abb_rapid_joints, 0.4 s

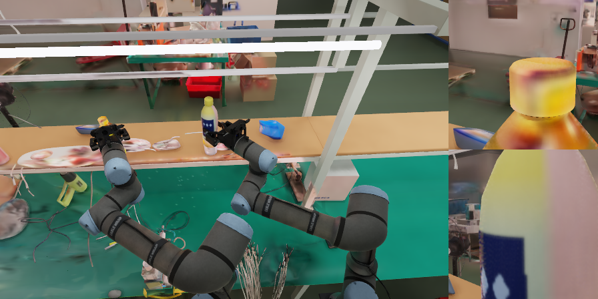R joints -31 -108 -78 6 74 0, 582 245 641, 73 68 0, 68 -73 0, 67. L joints -33 -86 -94 -12 58 6, 559 662 652, 90 41 -17, 41 -91 0, 69. Camera -226 238 1286, 71 -5 -70, -7 -100 0
T_ROB_R: MoveAbsJ [-31.2,-107.6,-78.3,6.0,74.4,-0.2], vmax, fine, tool0;
T_ROB_R: g_MoveTo 67.4;
T_ROB_L: MoveAbsJ [-33.2,-85.6,-94.4,-12.1,58.4,5.9], vmax, fine, tool0;
T_ROB_L: g_MoveTo 68.7;

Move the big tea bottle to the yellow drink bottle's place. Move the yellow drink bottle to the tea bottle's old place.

T_ROB_R: MoveAbsJ [-28.0,-126.5,-52.7,-0.8,82.4,-0.2], vmax, fine, tool0;
T_ROB_R: g_MoveTo 28.3;
T_ROB_L: MoveAbsJ [-30.8,-86.7,-93.0,-12.6,57.0,6.3], vmax, fine, tool0;
T_ROB_L: g_MoveTo 29.0;
